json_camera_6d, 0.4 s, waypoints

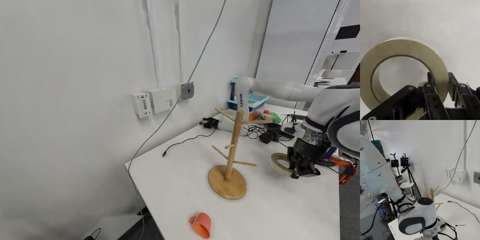R 459 215 463, 4 89 46, -25 46 -85, 22. Camera 499, -5 -89 -45
{"arm": {"position": [0.459, 0.215, 0.463], "rotation": [0.968, 0.076, -0.239, -0.246, 0.458, -0.854], "gripper": 0.022}}

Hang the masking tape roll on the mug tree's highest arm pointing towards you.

{"arm": {"position": [0.389, 0.124, 0.316], "rotation": [0.859, 0.503, -0.095, -0.360, 0.462, -0.811], "gripper": 0.001}}
